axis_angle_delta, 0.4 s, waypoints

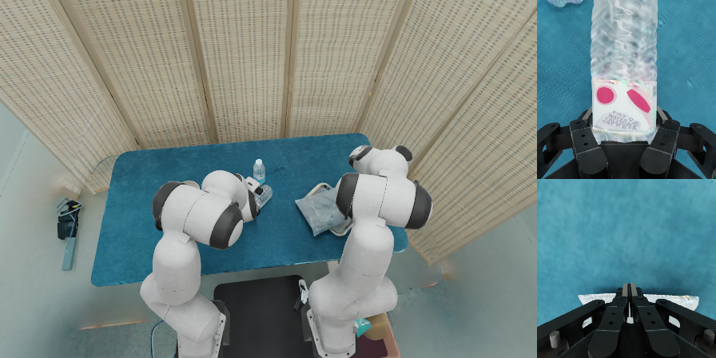R 509 -480 105, 18 10 -98, -91 -37 -20, 1. L 452 56 36, 15 -15 -98, -66 -75 1, 60. Camera -158 12 1217, 55 -4 -84, -5 -100 1

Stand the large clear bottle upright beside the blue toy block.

right position: 0.0 0.0 0.0; gripper: 0.0
left position: -1.5 3.3 4.8; rotation: -0.55 0.42 0.72 6.6; gripper: 2.1
